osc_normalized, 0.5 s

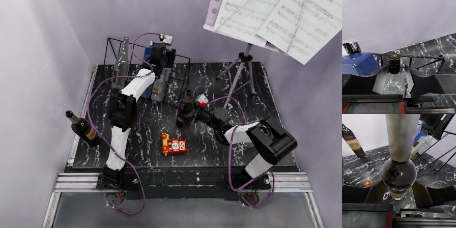R 314 -15 147, 58 82 0, 82 -58 0, 74. L 616 73 191, 89 -24 -38, -28 -96 -5, 51. Camera -180 33 944, 51 2 -86, 0 -100 -2

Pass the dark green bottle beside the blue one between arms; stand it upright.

[0.001, -0.003, 0.004, 0.016, -0.010, 0.001, -1.00, 0.001, 0.004, -0.001, -0.003, 0.004, 0.007, 0.79]
